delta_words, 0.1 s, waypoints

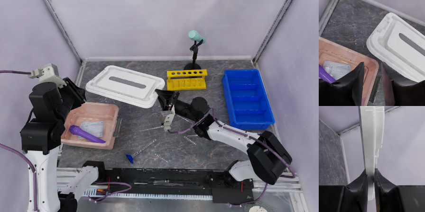R -35 673 449, -92 -14 36, 26 -92 31, 9. L -317 574 398, -11 38 92, 94 -27 22, 25. Camera 967, -3 87 50, 100 4 0

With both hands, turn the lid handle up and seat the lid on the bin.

R left 3 down 8 near 6 tipaway 18 ccw 1 tipright 6 close 9 L left 28 down 29 near 16 tipnear 8 cw 12 tipleft 9 close 1
